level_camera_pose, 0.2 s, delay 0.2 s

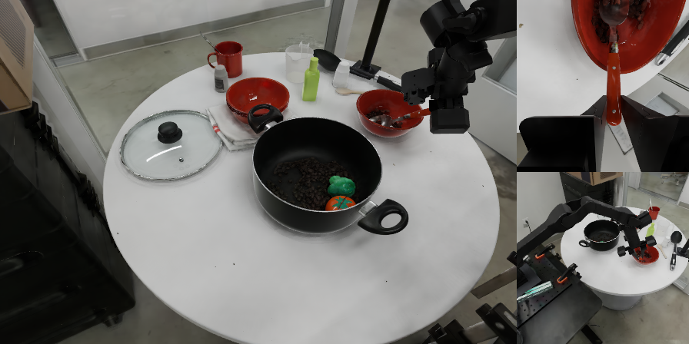R 398 405 532, 31 89 34, 13 -39 91, 13. Camera 519, 0 76 65, 100 0 0
R599601383531589534513461591013

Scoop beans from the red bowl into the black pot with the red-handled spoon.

R597603378518596522538473588000
